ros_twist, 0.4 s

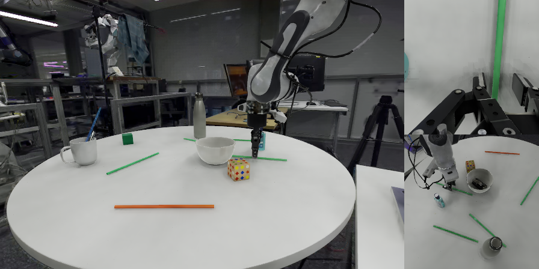R 493 -143 20, 1 1 -100, -34 94 1, 38. Camera 199 598 299, 58 -77 -24, -80 -60 -2

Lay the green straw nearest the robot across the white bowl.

twist: {linear: {x: 0.000, y: -0.001, z: -0.015}, angular: {x: 0.00, y: 0.00, z: 0.00}}
gripper: {position: 0.038}
